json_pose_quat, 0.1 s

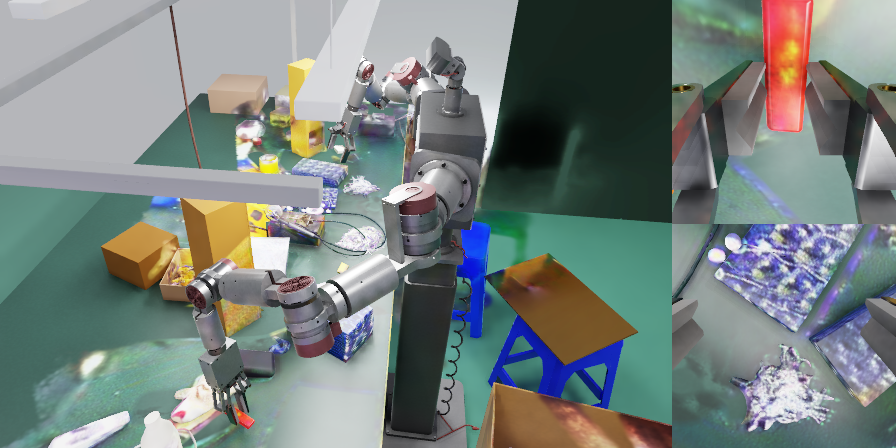R 315 -462 197, 30 2 -95, 62 -76 18, 83. L 402 598 52, -16 8 -98, -44 -90 0, 22. Camera 62 1369 1151, 11 -82 -56, -99 -14 0
{"right": {"position": [0.315, -0.462, 0.197], "rotation": [0.043, 0.928, 0.341, 0.147], "gripper": 0.083}, "left": {"position": [0.402, 0.598, 0.052], "rotation": [0.020, -0.971, 0.222, 0.088], "gripper": 0.022}}

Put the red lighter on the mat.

{"left": {"position": [0.416, 0.545, 0.067], "rotation": [-0.005, -0.957, 0.283, 0.066], "gripper": 0.000}}
